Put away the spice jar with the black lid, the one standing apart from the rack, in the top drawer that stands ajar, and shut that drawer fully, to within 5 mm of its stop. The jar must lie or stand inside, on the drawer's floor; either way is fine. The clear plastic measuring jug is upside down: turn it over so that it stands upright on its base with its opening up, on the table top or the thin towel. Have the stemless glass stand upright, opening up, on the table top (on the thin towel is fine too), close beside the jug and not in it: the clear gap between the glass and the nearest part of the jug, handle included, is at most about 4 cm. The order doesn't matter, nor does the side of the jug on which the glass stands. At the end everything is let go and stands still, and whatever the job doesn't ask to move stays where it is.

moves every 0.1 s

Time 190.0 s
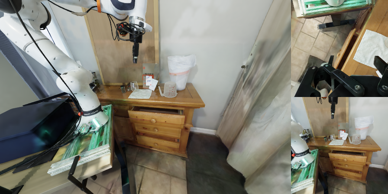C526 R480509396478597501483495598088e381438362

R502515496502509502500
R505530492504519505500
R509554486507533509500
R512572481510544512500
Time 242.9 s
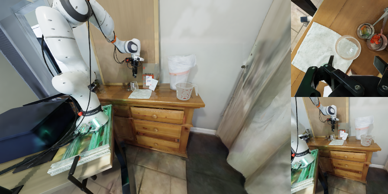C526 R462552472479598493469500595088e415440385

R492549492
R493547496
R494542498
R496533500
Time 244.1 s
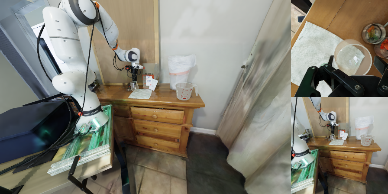C526 R459568470479598493469500595086e422442385

R501504498500500499460
R501502499500500499460
R501500500500500499460
R501500500500500500460
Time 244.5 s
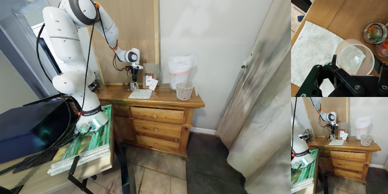C526 R459569470480598493469500595076e421442386

R501500500500500500460
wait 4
R501487500
R501475500
R500468500
R499463500
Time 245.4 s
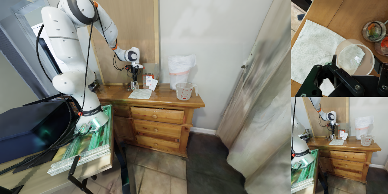C526 R460566470482598494470500595076e420441385

R496465498
R495469498
R493477498500498503490
R493482498500498504490
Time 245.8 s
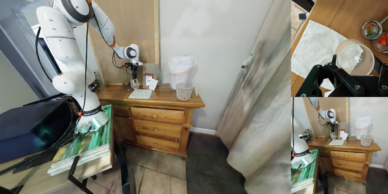C526 R461561470484599494470501596076e415440385

R492486498500498504490
R492488498500498505490
R492488498500499505490
R492489498500499505490
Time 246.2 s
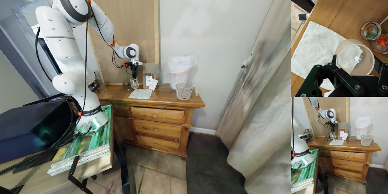C526 R460560470482598494470500595076e414440385

R495489498500499503490
R497492499
R498495500
R498499500
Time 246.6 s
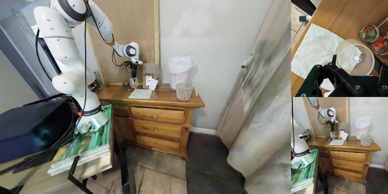C526 R459557470481598494469500595076e412440385

hold
hold
hold
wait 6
R514501491500506500490
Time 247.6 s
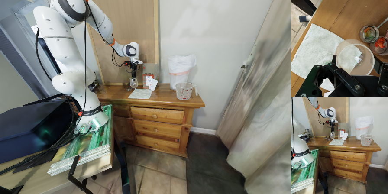C526 R459557470481598494469500595076e412440384

R528499481500512500490
R549497467500522500490
R564495456500530500490
R573493449500534500490
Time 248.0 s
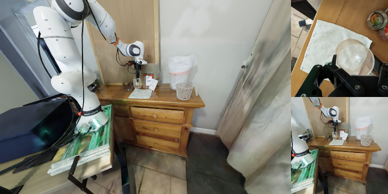C526 R473557460479598498488500599076e414440382

R577491448499536499490
R578491453499536499490
R579492459500536499490
R581495464500535500490
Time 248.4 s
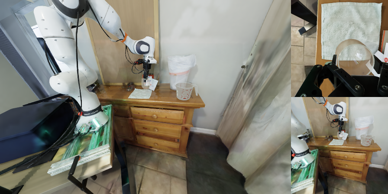C526 R496555444480598506524499597076e420440378

R585499467499535501490
R590503470499534501490
R593506472499533501490
R594509475498532501490
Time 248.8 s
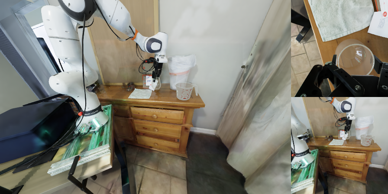C526 R521554433484598513555498583076e432445374

R595510476498531502490
R583513481498527502490
R571517485498522502490
R548527493497515502490
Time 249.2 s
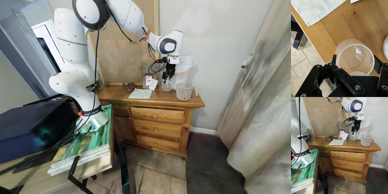C526 R543557426487597519575497566076e447453370

R530534500496509501490
R517533504496505501490
R511529505496503499490
R511522504496502498490
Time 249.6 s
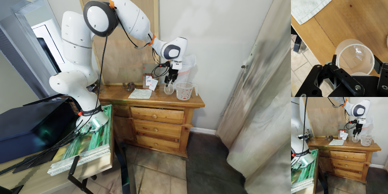C526 R546566426484597519578500563076e453458370

R511517501496502497490
R511511500496502497490
R511508500496501497490
R511506500496501497490
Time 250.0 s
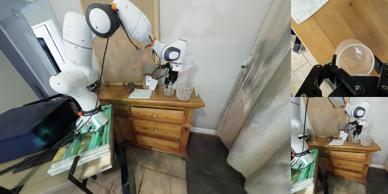C526 R546568426484597519578500563076e454459370

R511505500496501497490
R511505500496501497490
R511505500496501497490
R509505501497501497490
R506504502
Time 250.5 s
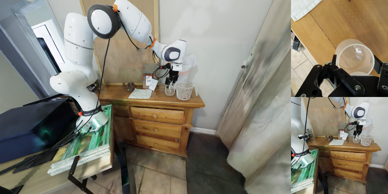C526 R548569426487598516578500562076e455460372

R503502501
hold
R500499498
hold
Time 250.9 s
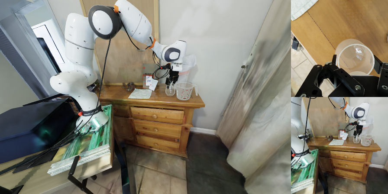C526 R549570426487598516579500562076e455460372

hold
hold
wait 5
R499499500501500500514
R499499500501500500512
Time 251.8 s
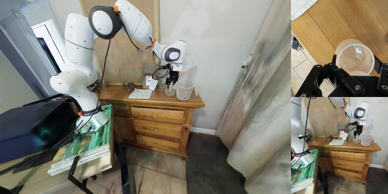C526 R549570426488598516579500562079e455460372

R499499500501500500512
R498499500500500501506
R498499500
R497499500
R498499500
R498499500
R498499500
R498499500
R498499500
R500482497
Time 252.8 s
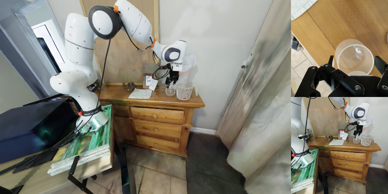C526 R549569426487598516579500562088e455460372

R503465494
R505446488
R507435485
R506432480
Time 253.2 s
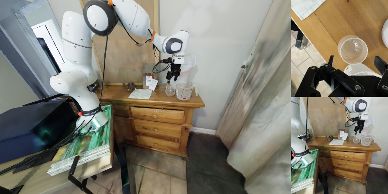C526 R551555422487598515579501561088e452457371

R505434476
R503449479
R503462483
R503478489
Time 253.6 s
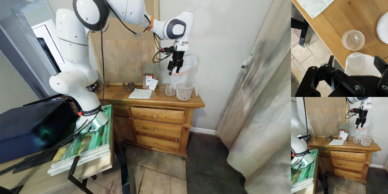C526 R551538415488598515579501561088e447453370

R503487494
R503495497
R502498499
R502500500
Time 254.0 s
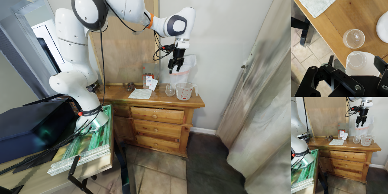C526 R551536414487598515579501561088e447453370

R502500500
R503500500
R503500500
R503500500
R502500501
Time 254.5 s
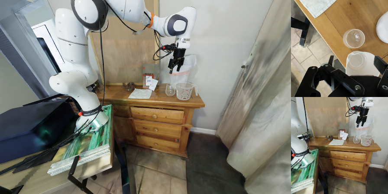C526 R552536413487598516579501561088e447453370

R502501503
R502502503
R501502503
R502502502
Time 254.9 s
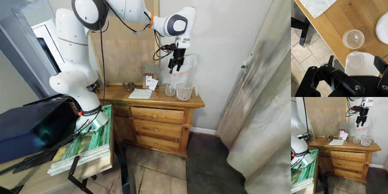C526 R552536414487598516579501562088e447453370

R502502500
R502501499
hold
hold
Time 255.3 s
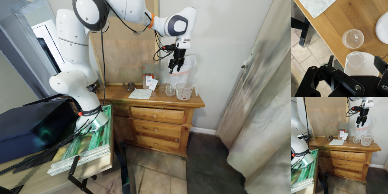C526 R552536414487598516579501562088e448453370

hold
hold
hold
hold
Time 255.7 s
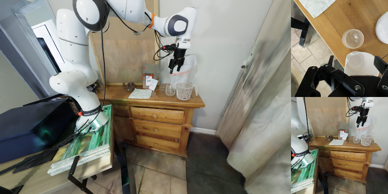C526 R552536414487598516579501562088e448454370

hold
hold
hold
hold
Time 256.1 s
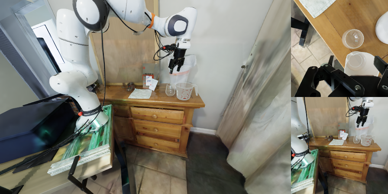C526 R552536414487598516579501562088e448454370

hold
hold
hold
hold
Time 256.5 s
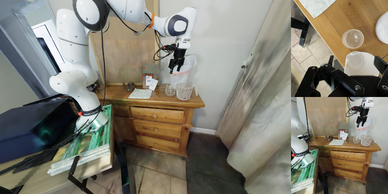C526 R552536414487598516579501562088e448454370

done
